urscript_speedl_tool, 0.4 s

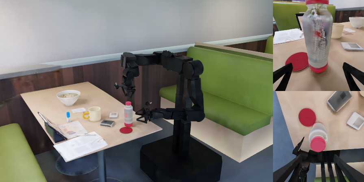R -59 644 1656, 0 100 0, -47 0 88, 62. L 7 806 1661, -99 12 -8, -8 0 100, 99. Base. Camera 879, 0 34 94, 100 0 0

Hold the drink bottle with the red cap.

speedl(in_tool([0.002, 0.001, -0.004, -0.02, 0.02, 0.00]), a=5) # right
rq_move(92) # right
speedl(in_tool([0.012, -0.001, 0.101, 0.00, 0.00, -0.01]), a=5) # left
rq_move(1) # left
set_base([0.000, 0.000, 0.000])
